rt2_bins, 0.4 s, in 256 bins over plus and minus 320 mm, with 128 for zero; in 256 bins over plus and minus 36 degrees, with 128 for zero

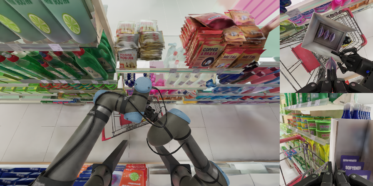R 530 -15 205, 67 72 -17, 73 -68 4, 3. L 546 0 400, -1 0 -100, -33 -94 1, 3. Camera 403 9 1011, 34 1 -94, 0 -100 0

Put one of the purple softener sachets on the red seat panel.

0 128 128 128 128 128 128 255 110 150 145 130 128 184 255
